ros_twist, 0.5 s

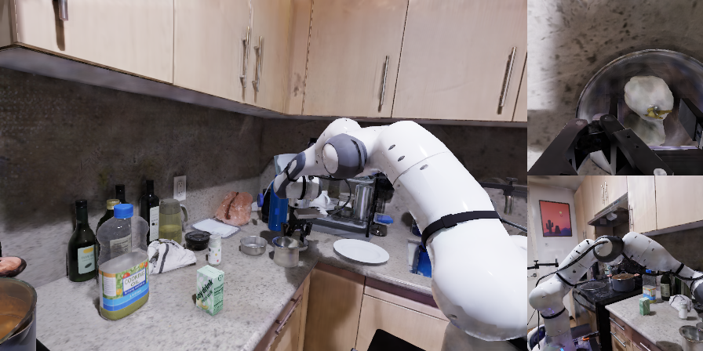R 567 -452 19, 0 0 -100, 54 84 0, 61. Camera 96 488 470, 57 -81 -16, -81 -58 7

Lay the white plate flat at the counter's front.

twist: {linear: {x: -0.015, y: 0.006, z: 0.190}, angular: {x: -0.03, y: 0.03, z: 0.03}}
gripper: {position: 0.061}
